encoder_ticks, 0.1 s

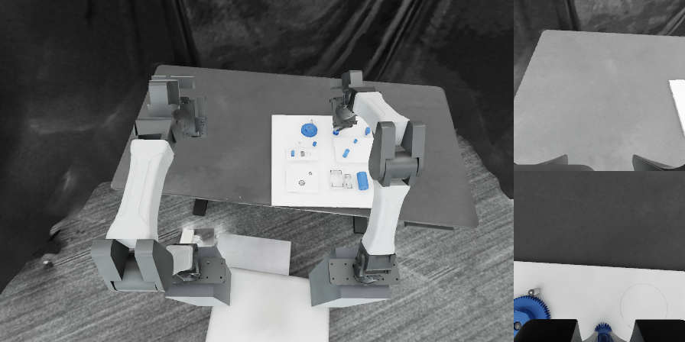R joints 3 126 99 -37 0 0, 487 -227 33, 44 2 -90, 5 -100 1, 11. L joints 0 73 72 -41 0 1, 342 248 229, 75 -1 -66, -2 -100 -1, 74. Camera -131 50 871, 47 1 -88, 1 -100 -1
2080,3479,3170,1630,2053,2047,11,2044,2879,2871,1585,2053,2059,74

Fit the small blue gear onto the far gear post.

2080,3464,3167,1628,2051,2048,0,2044,2879,2871,1585,2053,2059,74
